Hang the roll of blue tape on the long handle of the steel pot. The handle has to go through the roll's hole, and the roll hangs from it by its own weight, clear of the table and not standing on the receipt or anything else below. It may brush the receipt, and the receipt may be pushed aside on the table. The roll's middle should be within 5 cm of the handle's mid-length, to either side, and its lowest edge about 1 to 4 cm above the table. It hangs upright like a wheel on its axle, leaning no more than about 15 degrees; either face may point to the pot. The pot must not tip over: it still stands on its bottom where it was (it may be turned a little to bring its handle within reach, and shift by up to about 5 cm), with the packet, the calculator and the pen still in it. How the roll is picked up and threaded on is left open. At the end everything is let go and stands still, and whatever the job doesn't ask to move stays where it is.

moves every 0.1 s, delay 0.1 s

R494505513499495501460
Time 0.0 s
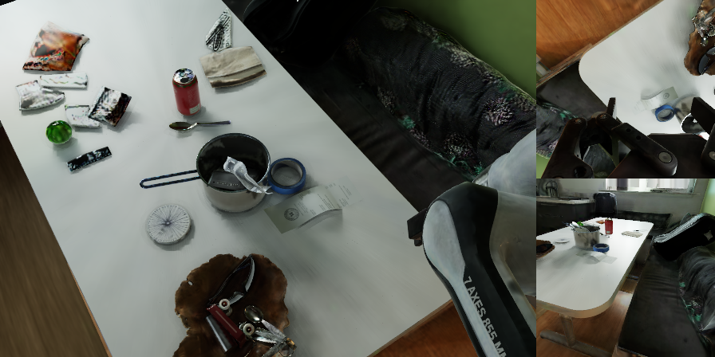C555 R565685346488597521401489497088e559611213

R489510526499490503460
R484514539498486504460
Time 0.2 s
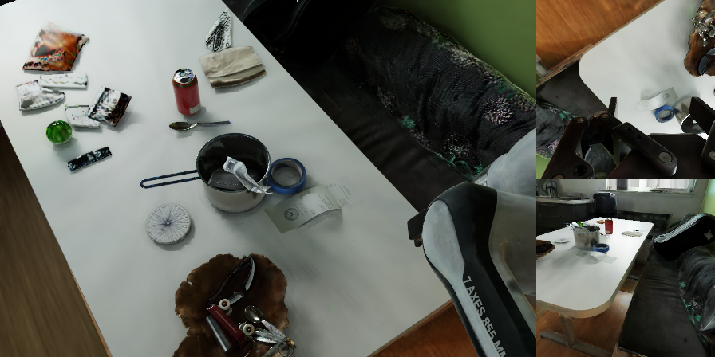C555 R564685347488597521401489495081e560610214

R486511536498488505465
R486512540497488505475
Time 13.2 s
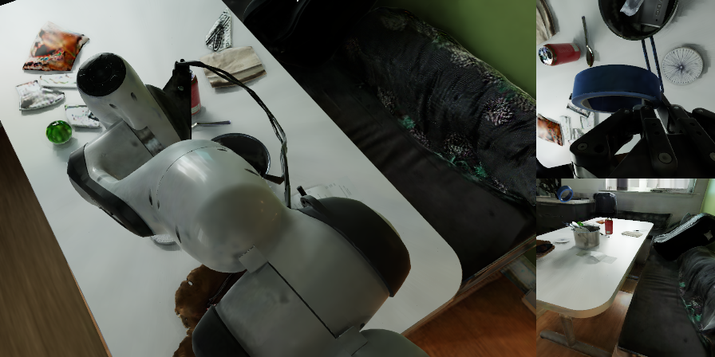C555 R438713415501591541503541409014e505622296

R469507496513500493490
R468509495514500492490
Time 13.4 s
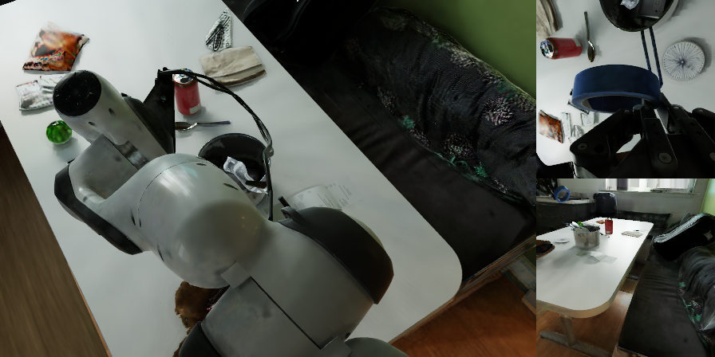C555 R434714413504589544504544410014e502624294

R473507497513499493490
R477510499511499495490
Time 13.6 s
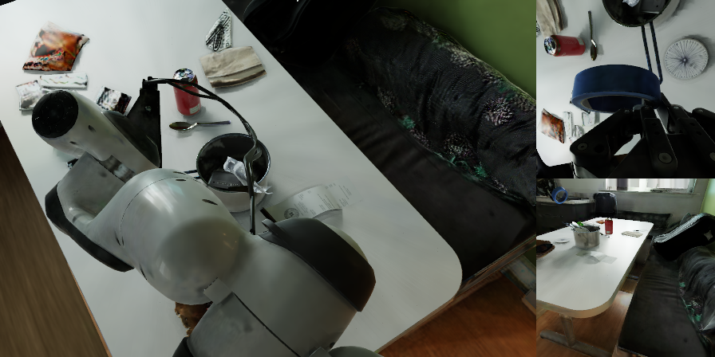C555 R429717411508587549505549413014e498626292

R484510502510499496490
R488510504509499496490
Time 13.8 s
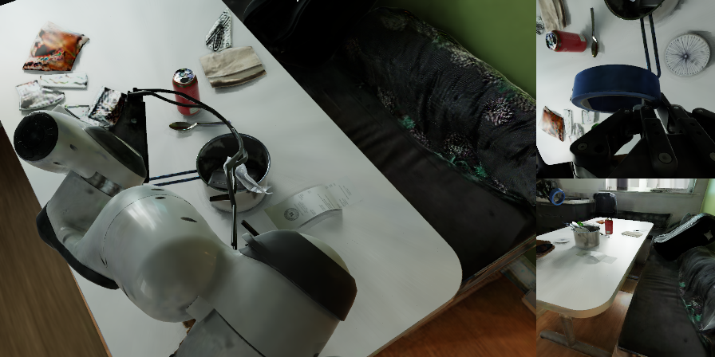C555 R426720409510585552507552415014e495629290

R490508504508499497490
R491506503507499497490
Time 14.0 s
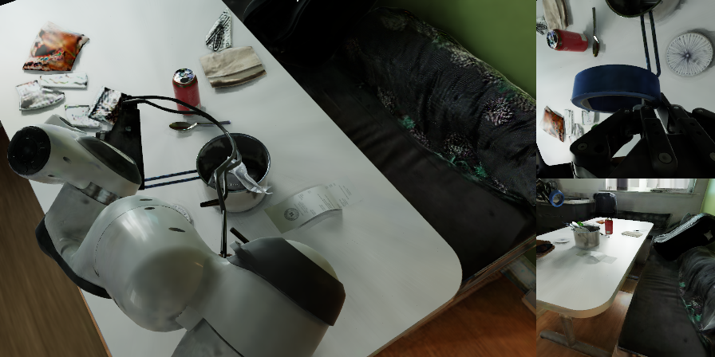C555 R425722409511583554508554416014e493631289

R492503503507499498490
R493501504506499498490
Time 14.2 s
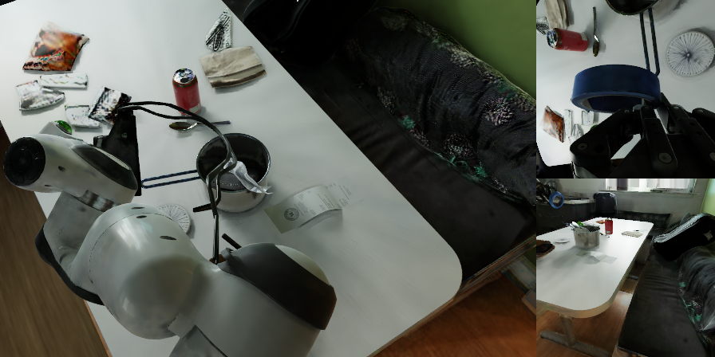C555 R424724409512582556508555417014e492633289

R493501503506499499490
R493500503505499499490
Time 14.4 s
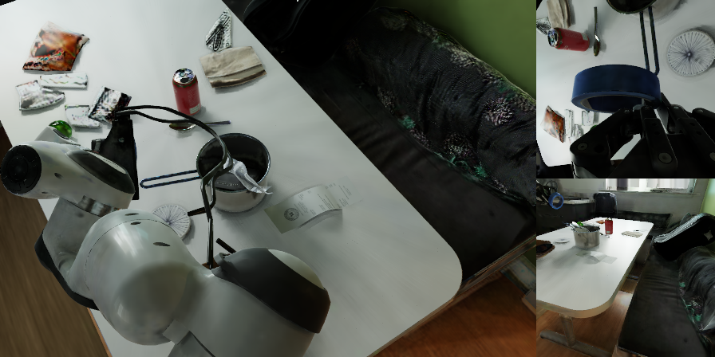C555 R423725409513581557509556418014e491634288

R493501503505499499490
R495498503505499499490
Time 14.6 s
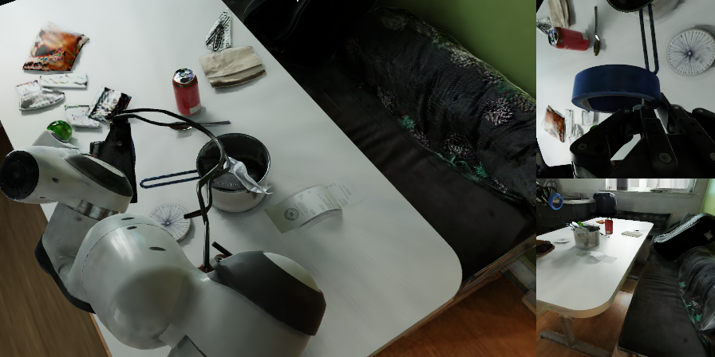C555 R423726408513580558509557418014e490635288

R496496504504499499490
R497494505504499499490
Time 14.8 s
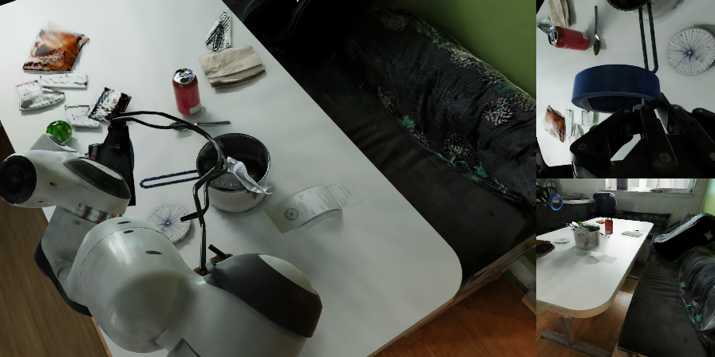C555 R422727408514580559509558419014e489636288

R498493505503499500490
R499493505503499500490
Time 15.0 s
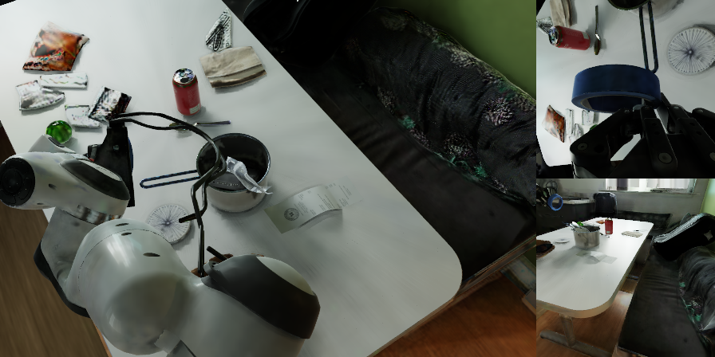C555 R422727408514580559509558419014e489636288

R499494504
R499495503
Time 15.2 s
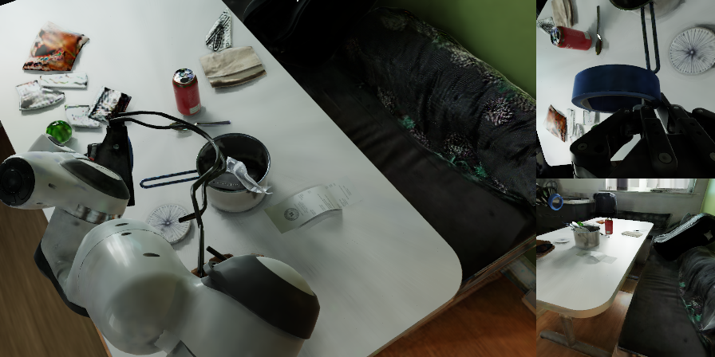C555 R422726409514579560509559420014e489636288

R499497501
hold
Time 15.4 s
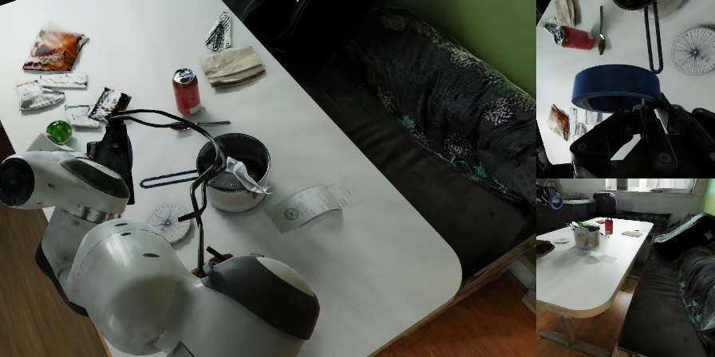C555 R422725409514578561510560421014e489636287

hold
hold
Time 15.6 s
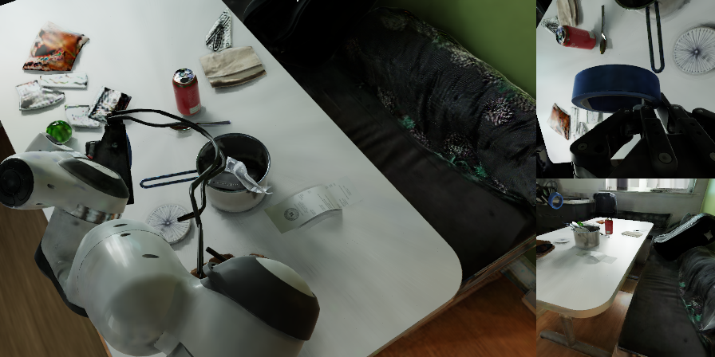C555 R421725409513578561510560421014e489636287

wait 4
R502515497501500499490
R503530495502500497490
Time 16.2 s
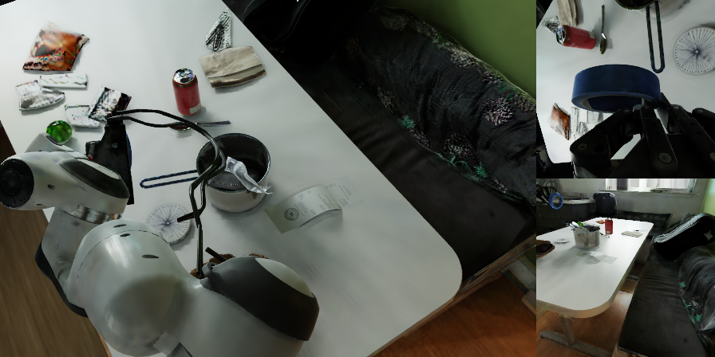C555 R421726409514578561510561421014e489637287

R503543492503500496490
R502536494503500497490
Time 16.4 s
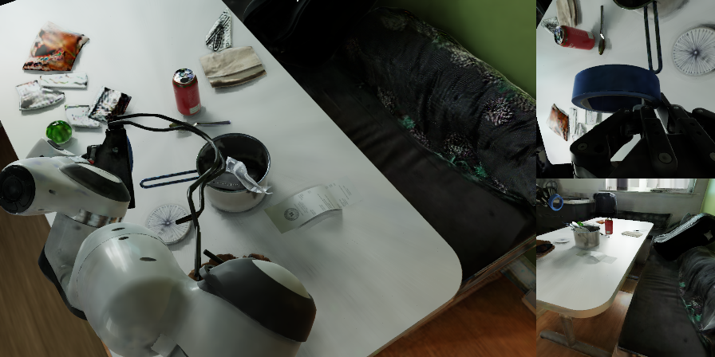C555 R422731408515577562511561422014e487639287

R500537497503500497490
R499537500504500498490
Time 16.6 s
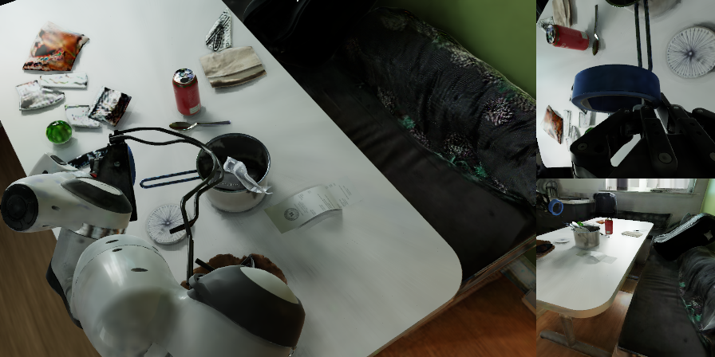C555 R422736407516576563512562422014e486641286

R498538502504500498490
R499542504503500499490
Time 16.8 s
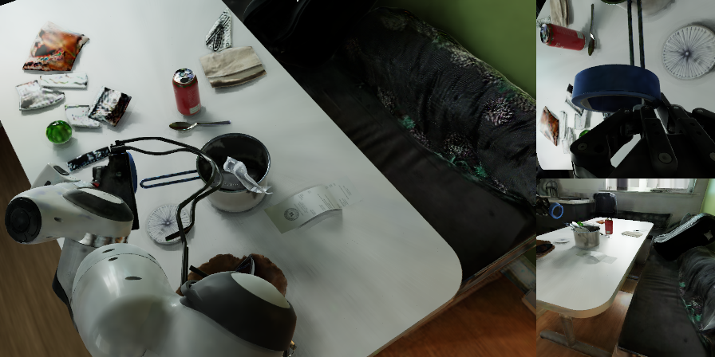C555 R422743407517575564513563423014e484645286

R499544506
R505539510
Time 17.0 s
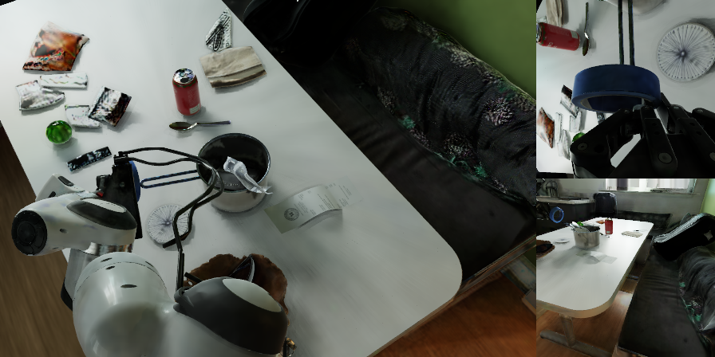C555 R423748406517574565513564424014e483648286

R512533515
R519524518
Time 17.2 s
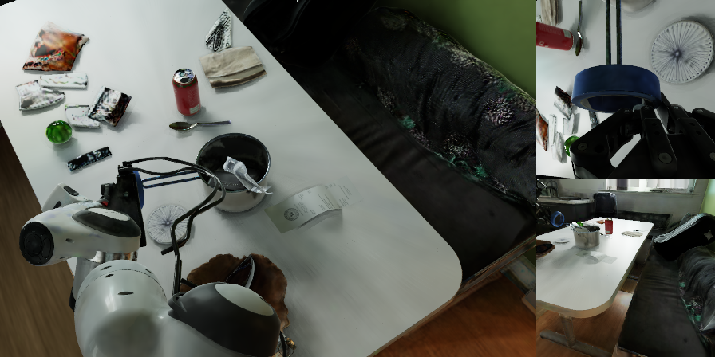C555 R424755406517574565513564424014e482652286

R522516518
R519510514
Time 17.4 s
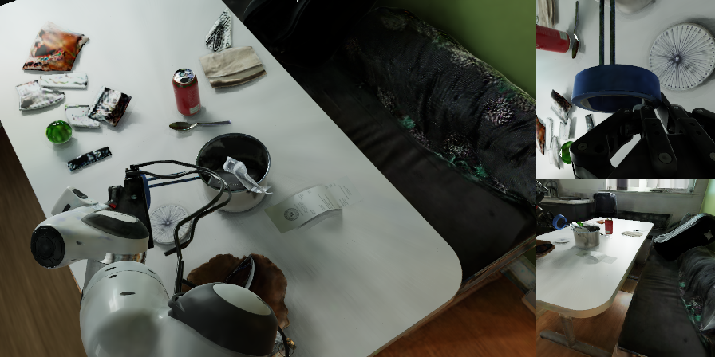C555 R427759410517573566514565425014e481654288

R518506509
R516504506
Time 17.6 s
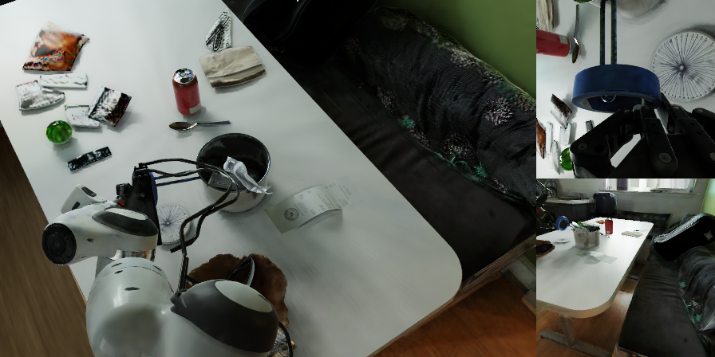C555 R429760411517573566514565425014e481655289

R515503504
R515503503
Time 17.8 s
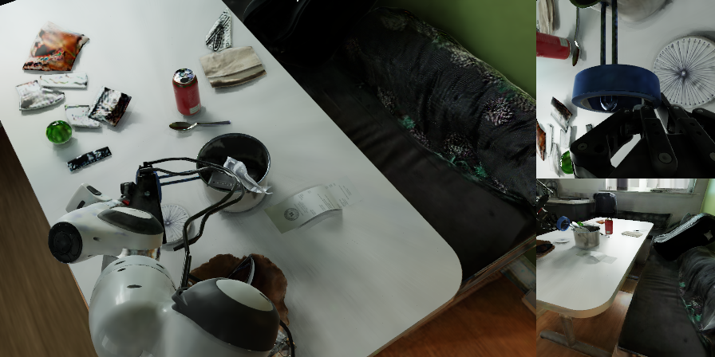C555 R432760412517573567514565425014e482655289

R512502501
R509504499
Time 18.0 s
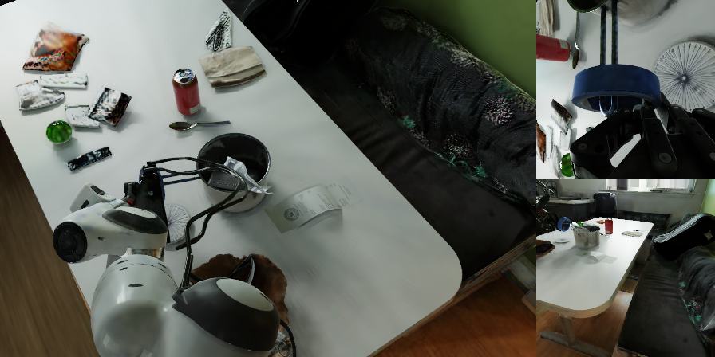C555 R433761413517572567514565426014e482655289

R506506497
R505508496
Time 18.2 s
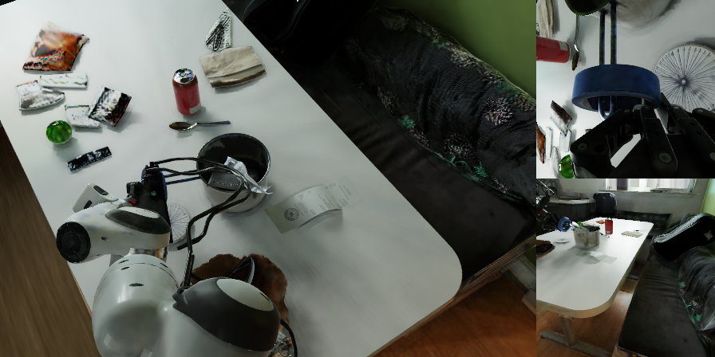C555 R434761413517572567514565426014e482655289

R504509496
R503508496
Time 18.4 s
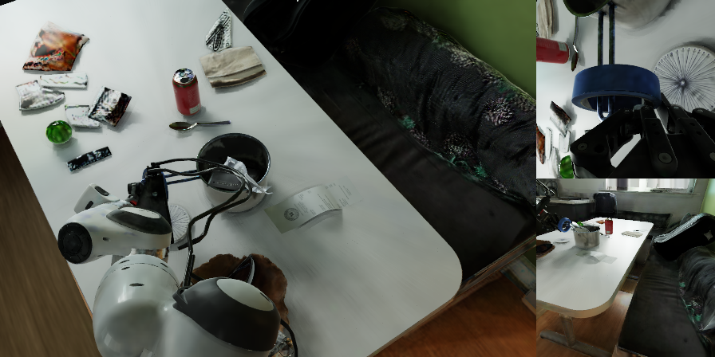C555 R434762413517572567514565426014e482655290

R502507496
R501505496
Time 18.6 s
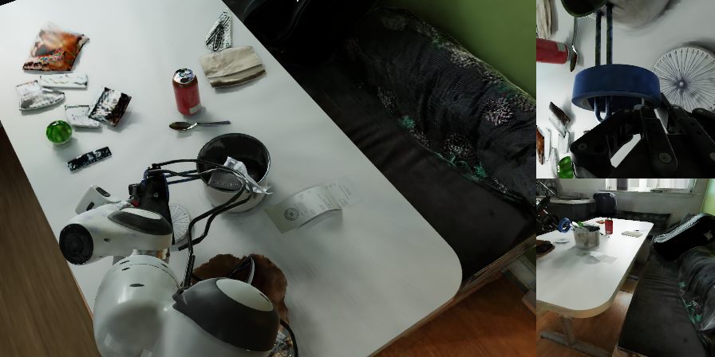C555 R435763413517572567514565426014e482655289

R501504497
R501503497
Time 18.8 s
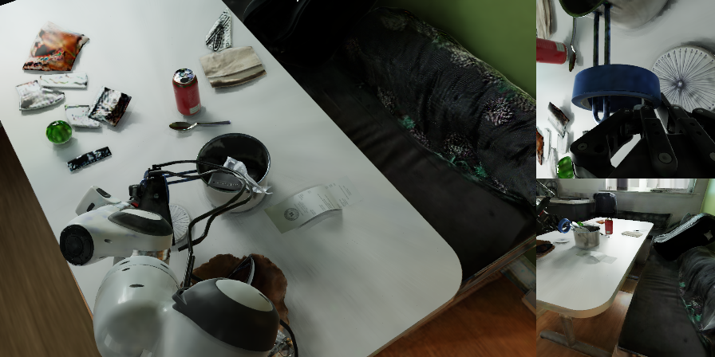C555 R435763412517573567513565425014e482655289

R501501499
R501500500
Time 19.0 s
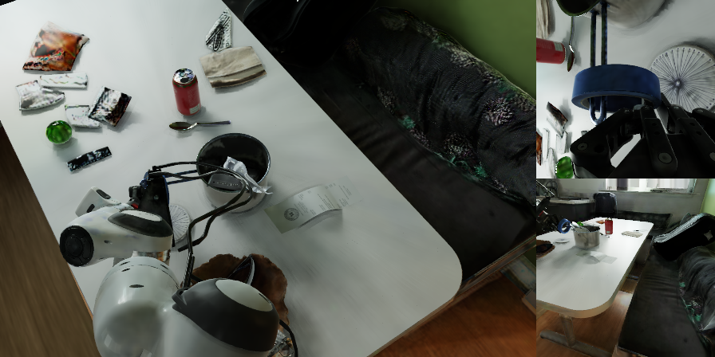C555 R435764412517573566513565425014e482655289

hold
hold
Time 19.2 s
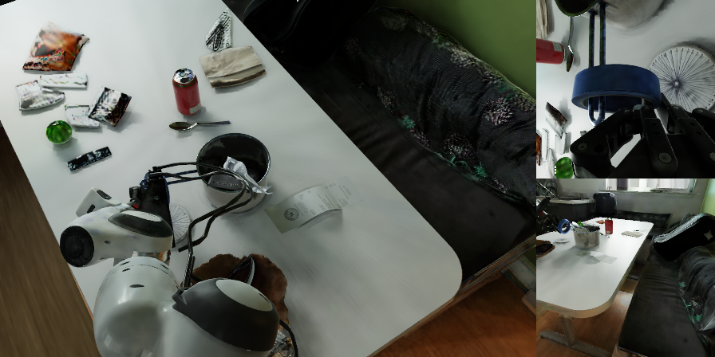C555 R435764412517573566513565425014e482655290

hold
R499498500
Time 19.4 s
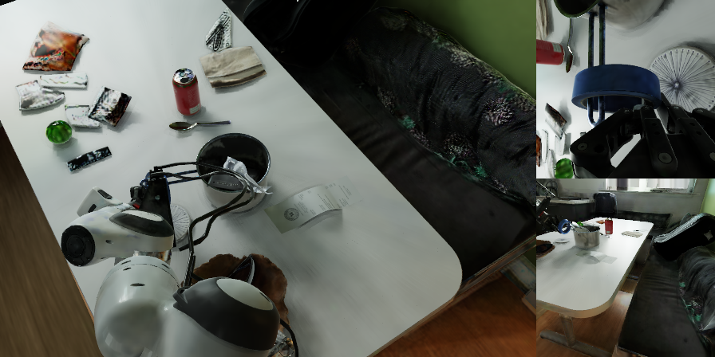C555 R435764412517573566513565425014e482655290

R499498499
R499498499
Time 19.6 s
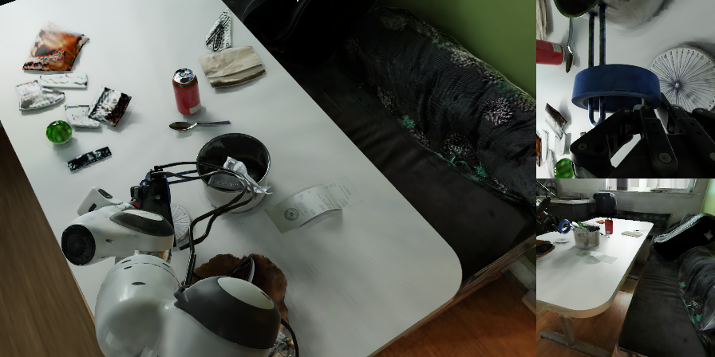C555 R435764412517573566513565425014e482655290

hold
hold
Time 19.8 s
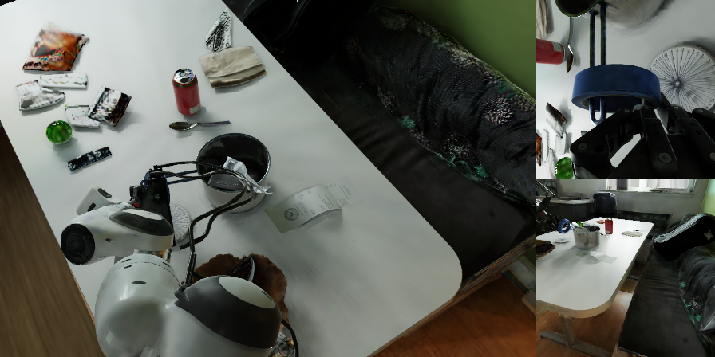C555 R435763412517573566513565425014e482655290

hold
hold
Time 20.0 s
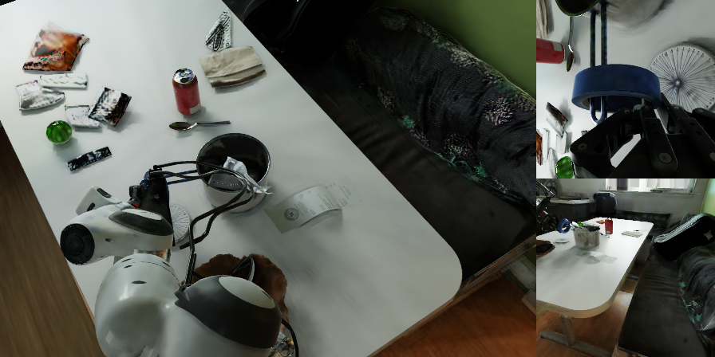C555 R435763412517573566513565425014e482655290

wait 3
R501500500500500499514
R501500500500500499513
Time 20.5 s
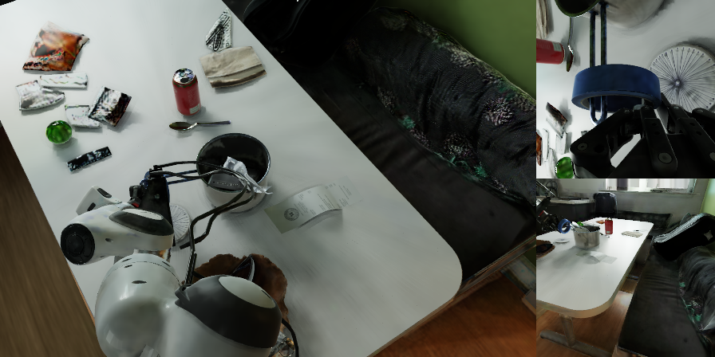C555 R435764412517573566513565425014e482655290

R501500500500500499513
R501500500500500499505
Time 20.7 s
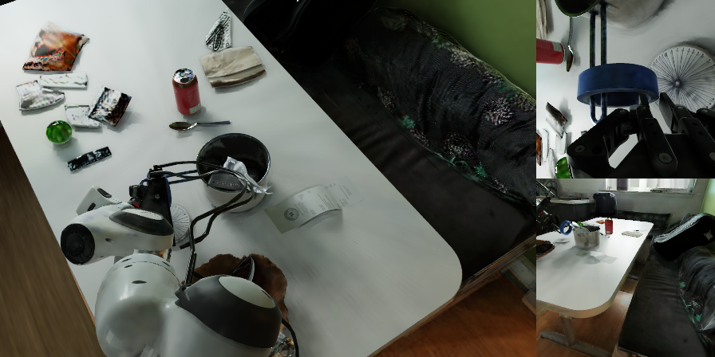C555 R435764412517573566513565425027e482655290

hold
hold
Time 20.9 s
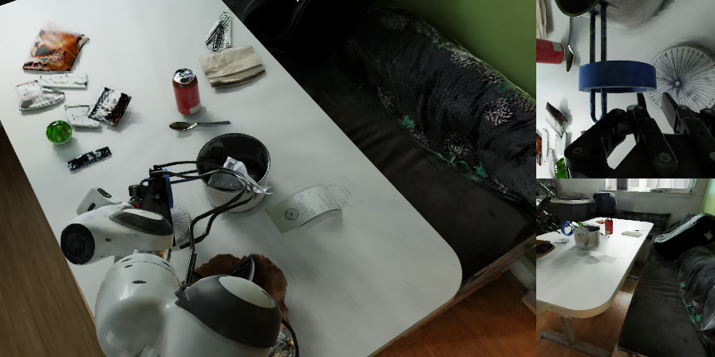C555 R435764412517573566513564425027e482655290

hold
hold
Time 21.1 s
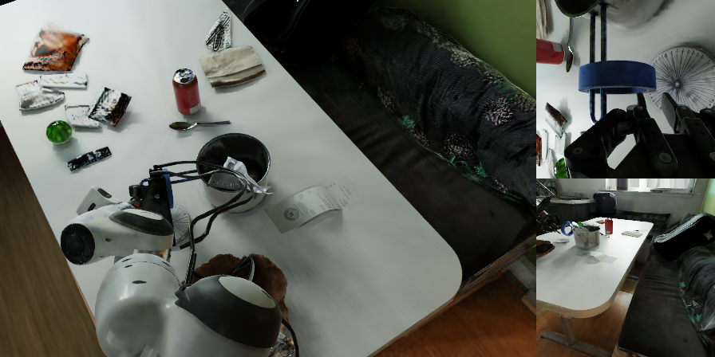C555 R435764412517573566513564425027e482655290

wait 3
R498493493
R496486487
R495477481
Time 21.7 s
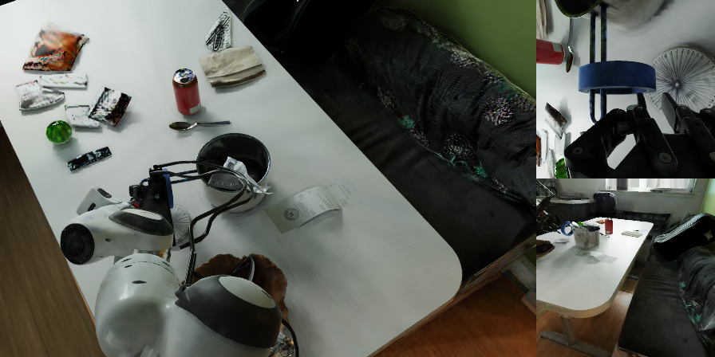C555 R434763412517573566513564425027e482654290

R496471477
R498462475499501500500
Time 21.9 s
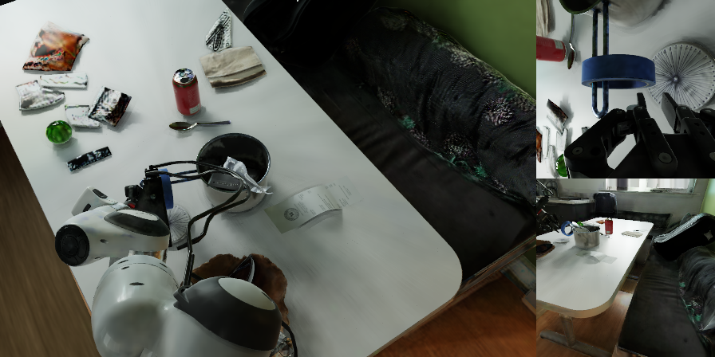C555 R432760409517573566514564425027e482651288

R501457474498501501500
R502451476491501502500
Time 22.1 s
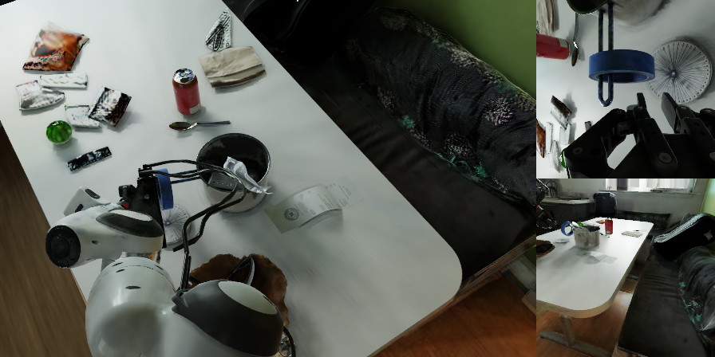C555 R431754406517574565513564424027e483647285

R504447477485501504500
R505461483486500504500
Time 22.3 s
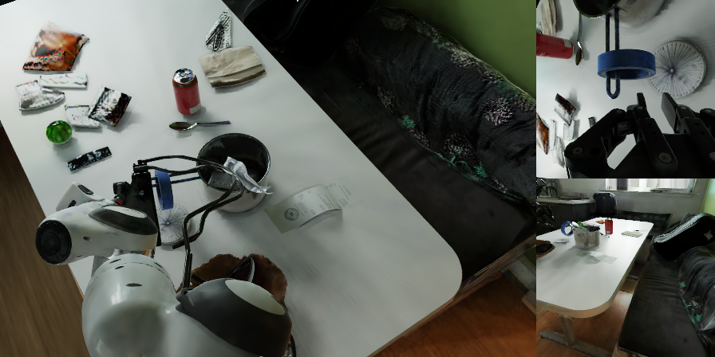C555 R431747403517576562513561422027e486640285

R504476488489500504500
R504493491493500503500
